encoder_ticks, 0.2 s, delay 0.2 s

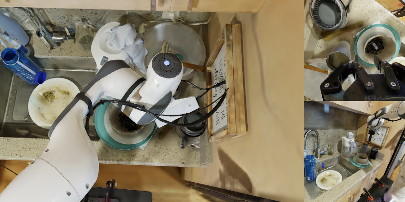R joints 1 8 -34 -109 8 116 -68, 507 -297 408, 1 4 -100, -52 86 3, 44. Camera 269 -287 1276, 27 1 -96, 6 -100 1
2059,2144,1663,805,2143,3365,1277,44

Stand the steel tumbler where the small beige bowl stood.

2073,2081,1662,755,2086,3358,1322,45
